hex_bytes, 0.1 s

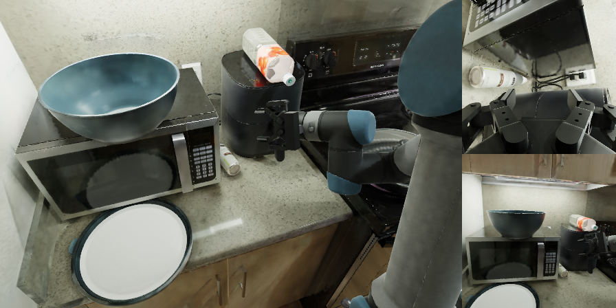R 87 467 652, -73 38 56, -11 -88 45, 69. Camera 683, 0 67 75, 100 0 0

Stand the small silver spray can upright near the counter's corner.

82B79D8848AD84B6A2313
